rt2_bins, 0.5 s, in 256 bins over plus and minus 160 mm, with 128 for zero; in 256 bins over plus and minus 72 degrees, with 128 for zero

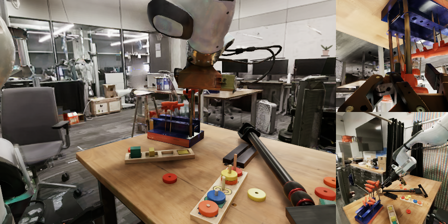R 567 154 203, 47 60 -65, -74 67 8, 36. Camera 65 -308 277, 63 75 -21, 76 -65 -2

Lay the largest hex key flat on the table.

0 142 146 109 128 128 128 138
